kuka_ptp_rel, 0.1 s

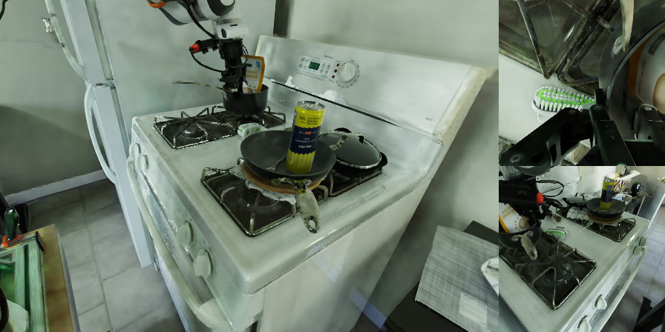R joints 24 37 2 -70 -11 111 89, 704 281 114, 13 -12 -98, 87 49 5, 24. Camera 227 -390 341, 53 66 -53, 79 -61 4

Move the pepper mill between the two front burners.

PTP_REL {A1 -0.33, A2 -1.41, A3 0.01, A4 -1.49, A5 -0.26, A6 0.52, A7 -1.73}
GRIP(22.5)
